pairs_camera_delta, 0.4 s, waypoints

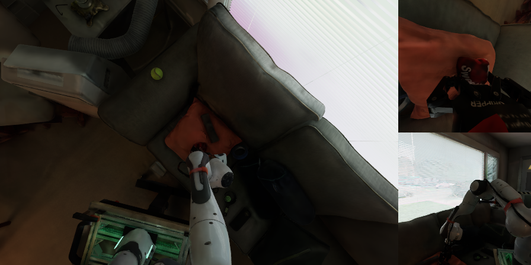R -6 112 958, -37 -24 90, -73 -52 -44, 75. Camera 1133, 0 -7 -100

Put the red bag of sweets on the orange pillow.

position x=-2 y=+1 z=-1 rotation rx=+0.0 ry=-0.4 rz=+0.0 grip=+14
